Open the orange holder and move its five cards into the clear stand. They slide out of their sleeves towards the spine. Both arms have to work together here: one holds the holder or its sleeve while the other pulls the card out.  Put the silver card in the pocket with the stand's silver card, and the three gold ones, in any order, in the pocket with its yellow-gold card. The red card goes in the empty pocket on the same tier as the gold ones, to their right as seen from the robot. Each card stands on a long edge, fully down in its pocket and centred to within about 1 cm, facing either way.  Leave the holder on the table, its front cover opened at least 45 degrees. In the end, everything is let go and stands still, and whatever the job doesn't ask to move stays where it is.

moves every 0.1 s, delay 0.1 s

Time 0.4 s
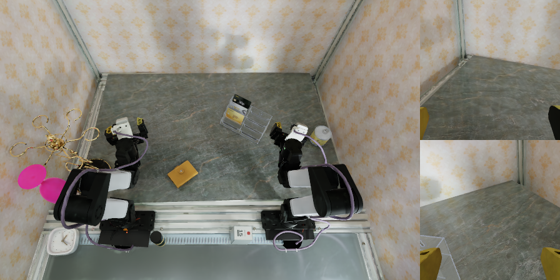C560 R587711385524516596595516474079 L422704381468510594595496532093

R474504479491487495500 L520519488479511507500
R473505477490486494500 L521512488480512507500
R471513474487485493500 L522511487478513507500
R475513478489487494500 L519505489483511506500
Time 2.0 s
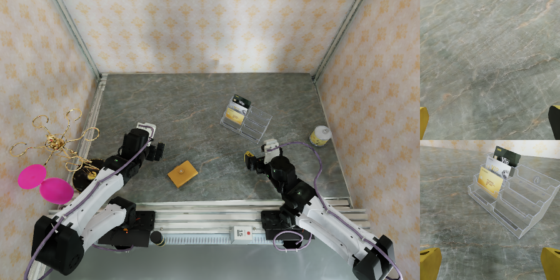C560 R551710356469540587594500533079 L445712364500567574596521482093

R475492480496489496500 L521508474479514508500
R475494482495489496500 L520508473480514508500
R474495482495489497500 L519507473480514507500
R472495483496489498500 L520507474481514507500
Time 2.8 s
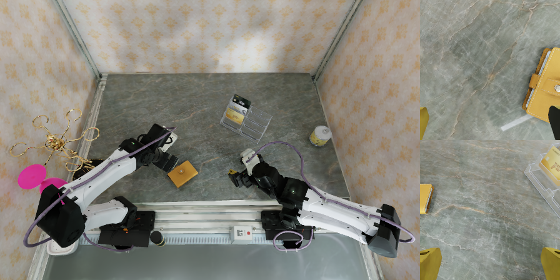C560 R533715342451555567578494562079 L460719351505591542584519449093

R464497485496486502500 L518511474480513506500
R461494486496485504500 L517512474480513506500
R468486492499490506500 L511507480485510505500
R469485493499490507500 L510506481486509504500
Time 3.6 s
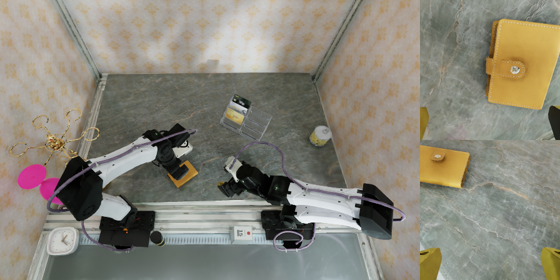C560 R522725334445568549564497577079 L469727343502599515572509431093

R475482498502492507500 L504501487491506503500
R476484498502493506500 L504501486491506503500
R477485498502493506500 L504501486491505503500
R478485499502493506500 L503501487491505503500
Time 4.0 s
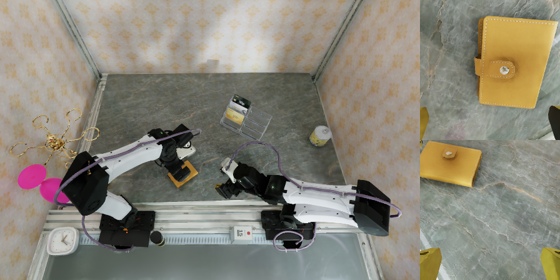C560 R519726333443569544560498580079 L471728342501600509569506428093

R478484499502493506500 L502501487491505504500
R478484500502493506500 L502501487491505504500
R480483501503495506500 L501499488492504503500
R483482502503496506500 L499497489494503502500
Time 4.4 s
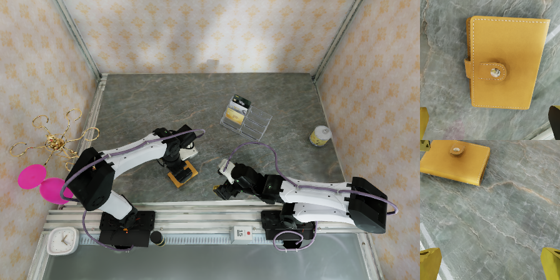C560 R517727332442570541557499582079 L473730340500600505567503426093

R485481503504497506500 L497496490495503502500
R485480503504498506500 L497496491495503502500
R486481503504498506500 L497496491495502503500
R486481503503498506500 L497496491495502503500
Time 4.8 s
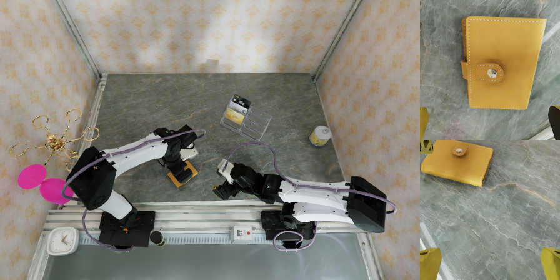C560 R516727332441570540556500583079 L473730340500600503566502425093

R488484502503498505500 L497497492496502502500
R493490501502499503500 L497499493497501502500
R497496500 L497500495
L499500498
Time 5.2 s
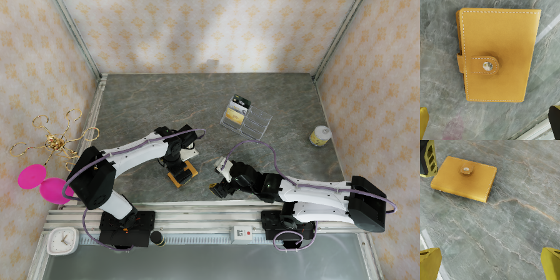C560 R513723332437566541555500584079 L472729338499600500565501424093

hold
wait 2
L501508501500501500500
L502517500
L503523500
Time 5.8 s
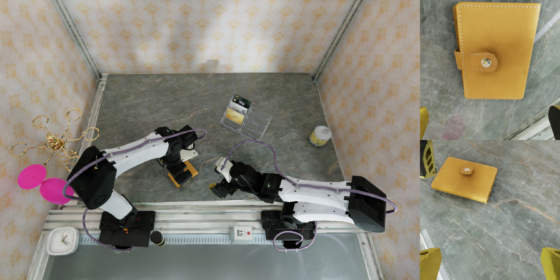C560 R512723332437566541554500584079 L472730338498600499565501424093

L503526500501502499500
L502521500
L503518502502501498500
L503517502502501498500
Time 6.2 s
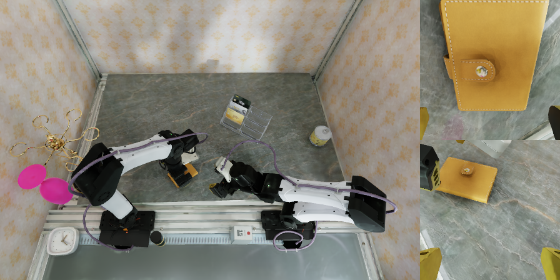C560 R512723332437566541554500584079 L472735337496600498564500423093

L502517501
L501517500
L501515501
L501515501
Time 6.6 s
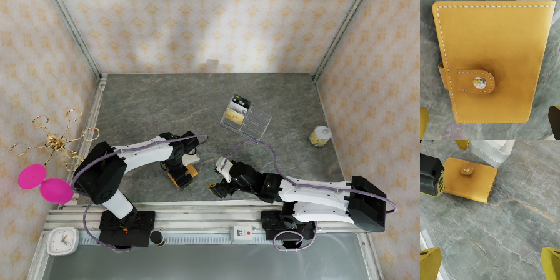C560 R512723332437566541554500584079 L473738337497600498564500423093

L500515501
L500516500
L500513500
L500510500
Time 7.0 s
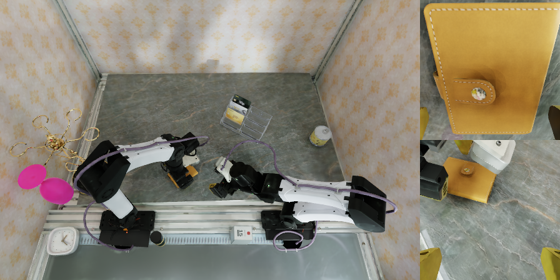C560 R512723332437566541554500584079 L473741337497600498564500423093

L500507500
L499507499
L499505499
L500503500
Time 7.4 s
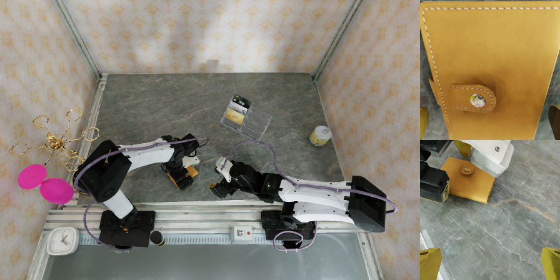C560 R512723332437566541554500584079 L473742337497600499564501423093

hold
hold
hold
hold
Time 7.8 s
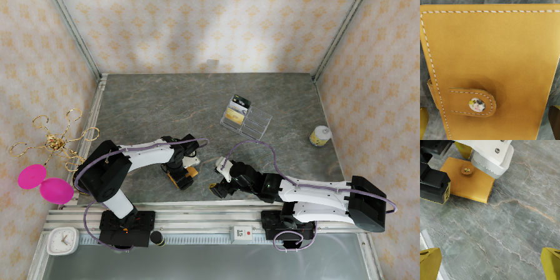C560 R512723332437566541554500584079 L473743338498600499563501423093

hold
L499500500500500500479
L499500500500500500479
L499500500500500500489
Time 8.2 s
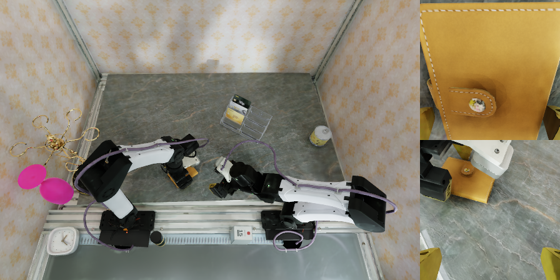C560 R512723332437566541554500584079 L473743337498600499563501423082

L500500500500500500492
L500500500500500500492
L499500500500500500492
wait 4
L501499504500495500490
L503499509500490500490
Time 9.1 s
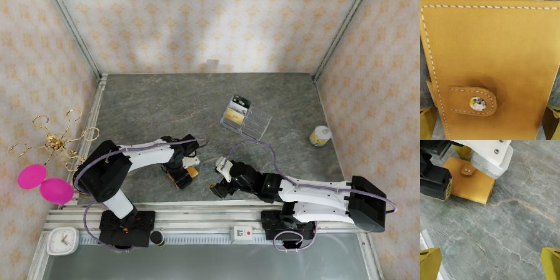C560 R512723332437566541554500584079 L473743337498600499563500422080

L506498512500485500490
L508498516500482500490
L509498519501480500490
L508499520501481499490
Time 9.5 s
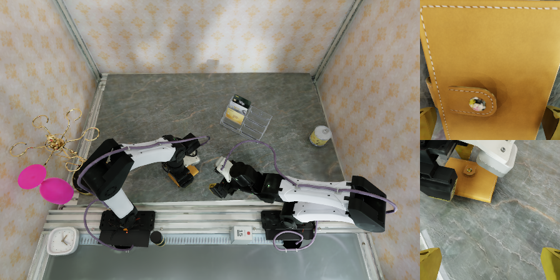C560 R512723332437566541554500584079 L474743338498600498569500428080

L507499518502483499490
L507499518502484499490
L507499518502484499490
L507500519502484499490
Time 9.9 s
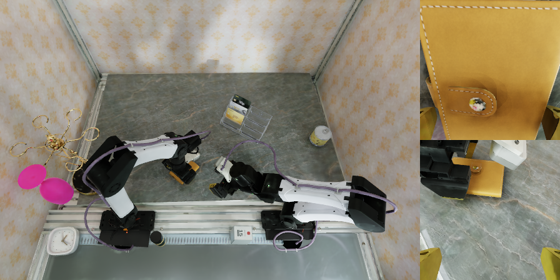C560 R512723332437566541554500584079 L475743341498600498578501437080

L506500518502487499490
L505500515502490499490
L504500513502493500490
L504500512502494500490
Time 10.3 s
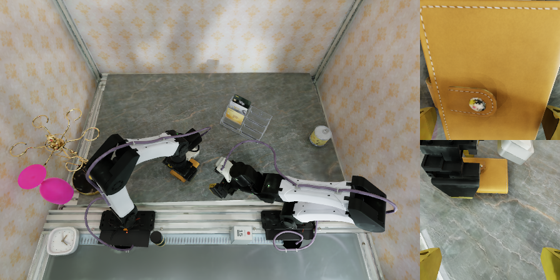C560 R512723332437566541554500584079 L476743343498600498582501443080

L504500512502495500490
L504500512502495499490
L503500510501496499490
L502500508501497499490
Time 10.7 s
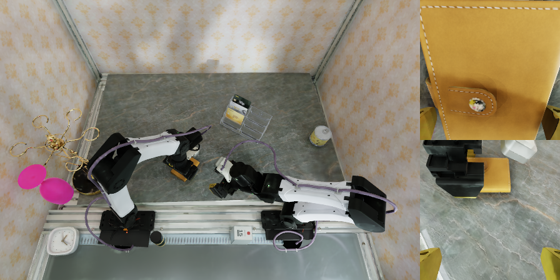C560 R512723332437566541554500584079 L476743344498600497584500446080

L502500504
L501500502
hold
hold
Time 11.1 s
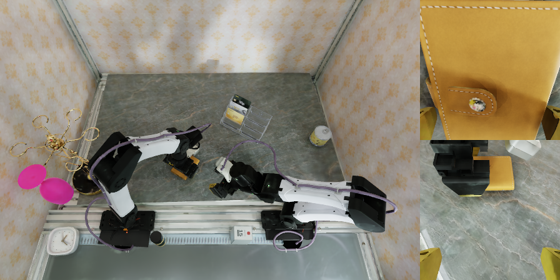C560 R512723332437566541554500584079 L477743345498600498585500448080

L501500501501501500514
L501500501501501500514
L501500501501501500510
L499500498
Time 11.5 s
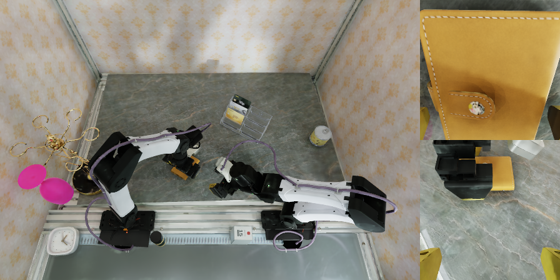C560 R512723332437566541554500584079 L477743346499600499585500448092

L498500498
L498500498
L498494498
L498488498
L499478499
L499469499
L497467498499498501500
L494469496498496501500
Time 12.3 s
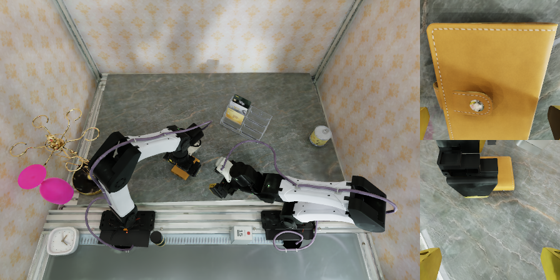C560 R512723332437566541554500584079 L479740347500600499585500448092

L492472496495490500500
L491473498494484499500
L491475499492478498500
L493478497490475498500
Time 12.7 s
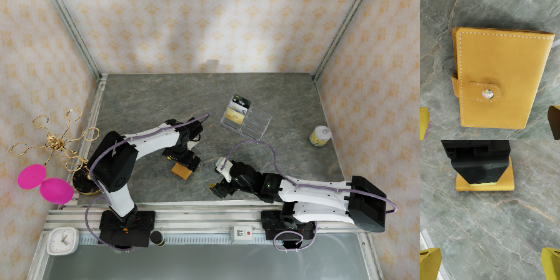C560 R512723332437566541554500584079 L478735350499600498590500455092

L494482494488474498500
L495485493487473498500
L494489492485473499500
L494491492485473499500
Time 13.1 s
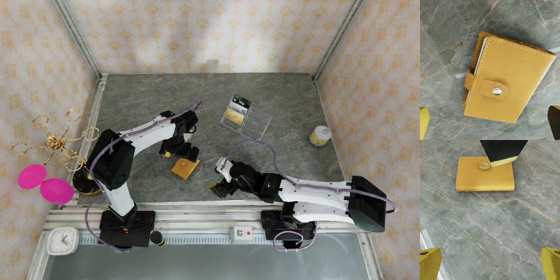C560 R512723332437566541554500584079 L476731353504600493598495478092

L495491492485473498500
R499500500 L496490492485473498500
R497501501 L497490492485472498500
R495501503 L499491492485472498500
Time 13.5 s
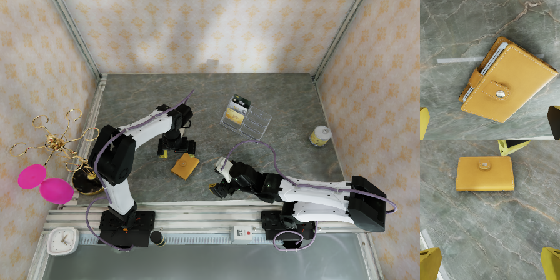C560 R512723332437566541554500584079 L475730355509599486600492505092

R491502505 L499491490485473498500
R487501508 L499492490486473497500
R482500512 L499491491486474497500
R478498515502500504500 L499491491486474497500
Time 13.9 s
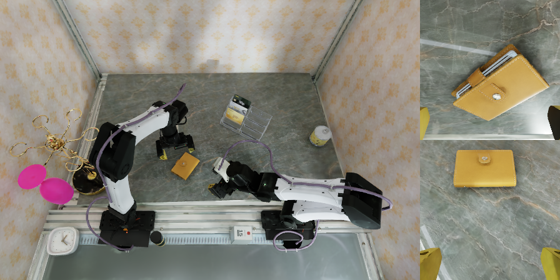C560 R511725333439569540554499584079 L474730357515597481595491530092

R475498517502500505500 L500492491485474497500
R473497519503500505500 L501492491485474497500
R471497522503500505500 L501492491485474497500
R469497523503499505500 L502491491486475497500
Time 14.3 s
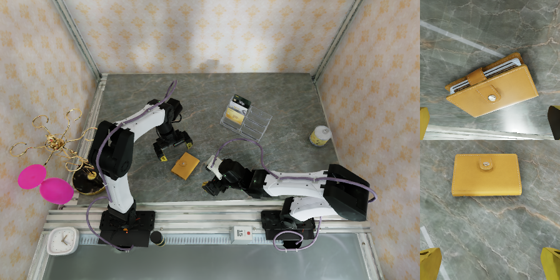C560 R504728337440570539554500584079 L473730358524595478583492555092

R469498523503499505500 L502491491486476497500
R472499520503499505500 L502492491487478497500
R476498517503499504500 L502493490488481497500
R484497513503500504500 L503494489490486498500
